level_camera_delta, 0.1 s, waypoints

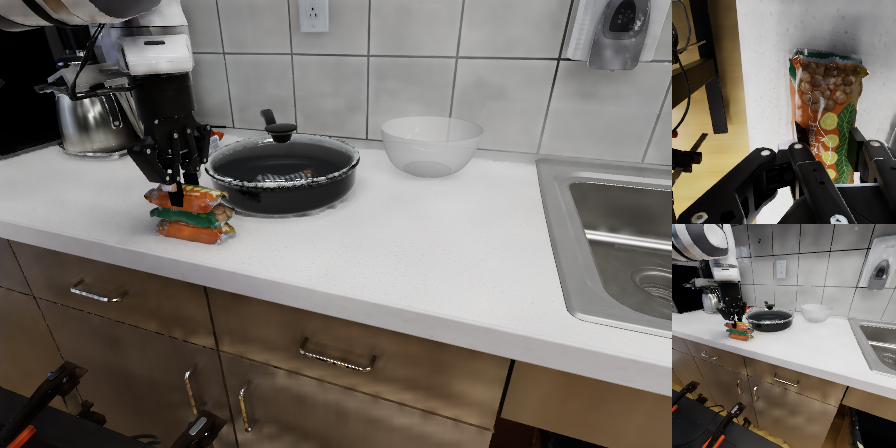R -221 227 530, 1 100 0, 35 0 94, 30. Camera 293, -1 47 88, 100 2 0

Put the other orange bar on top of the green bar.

R500500499500500500527
